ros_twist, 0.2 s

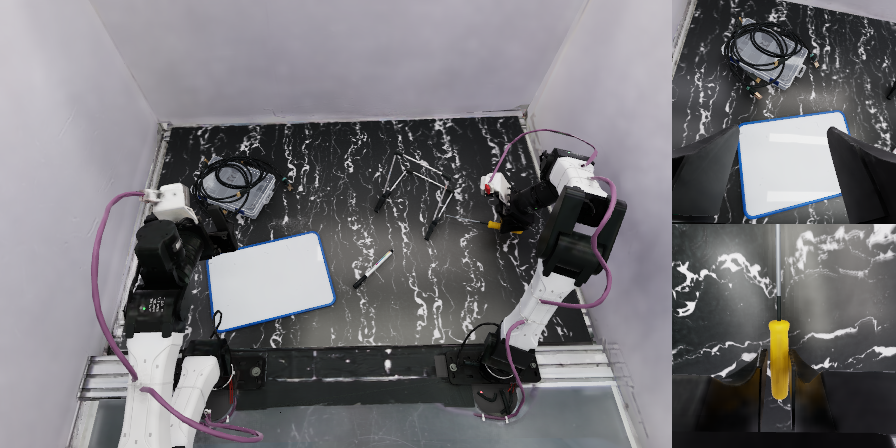R 344 -390 45, 10 50 -86, 97 -26 -4, 19. L 239 294 249, 93 -2 -37, 5 -98 17, 88. Camera -176 30 968, 50 1 -87, -2 -100 -2

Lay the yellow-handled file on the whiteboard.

right_twist: {linear: {x: 0.000, y: 0.000, z: -0.001}, angular: {x: 0.00, y: 0.00, z: 0.00}}
right_gripper: {position: 0.000}
left_twist: {linear: {x: 0.000, y: 0.000, z: 0.000}, angular: {x: 0.00, y: 0.00, z: 0.00}}
left_gripper: {position: 0.088}
